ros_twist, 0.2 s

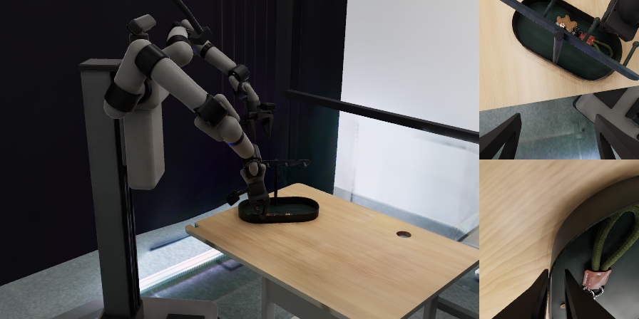R 383 23 32, 21 4 -98, -22 98 -1, 14. L 361 252 249, 28 -42 -87, -78 -63 5, 64. Camera 472 -1756 889, -9 94 -34, 100 10 0

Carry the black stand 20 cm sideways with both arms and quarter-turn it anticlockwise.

right_twist: {linear: {x: -0.004, y: 0.001, z: 0.002}, angular: {x: 0.00, y: 0.00, z: 0.00}}
right_gripper: {position: 0.019}
left_twist: {linear: {x: 0.000, y: 0.000, z: 0.000}, angular: {x: 0.00, y: 0.00, z: 0.00}}
left_gripper: {position: 0.065}
